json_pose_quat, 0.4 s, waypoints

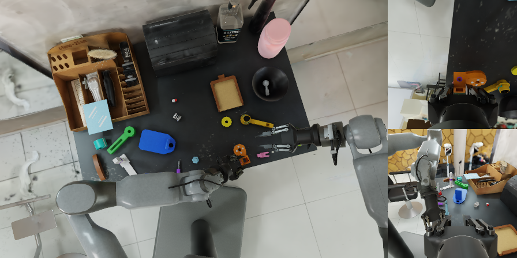R 521 -95 233, -18 82 -54, 97 22 2, 30. L 454 -87 62, 35 -60 -72, 86 52 -2, 30. Camera 421 114 1150, 12 1 -99, 14 -99 1
{"right": {"position": [0.521, -0.095, 0.233], "rotation": [0.367, -0.543, -0.691, -0.305], "gripper": 0.030}, "left": {"position": [0.454, -0.087, 0.062], "rotation": [0.324, 0.453, 0.808, -0.192], "gripper": 0.030}}

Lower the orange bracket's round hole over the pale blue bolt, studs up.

{"left": {"position": [0.414, 0.019, 0.148], "rotation": [0.306, 0.555, 0.738, -0.230], "gripper": 0.016}}
